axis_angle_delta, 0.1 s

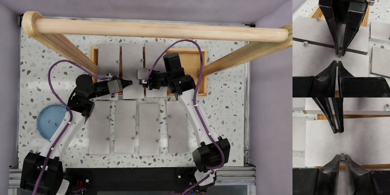R 452 -44 88, 1 86 -52, 100 -3 -3, 9. L 446 7 120, 24 -95 -19, -97 -24 2, 5. Camera 378 -20 900, 1 -6 -100, -2 -100 5

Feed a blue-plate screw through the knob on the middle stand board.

right position: -0.1 0.2 0.0; rotation: 0.72 0.46 0.52 0.3; gripper: 0.4
left gripper: 0.0
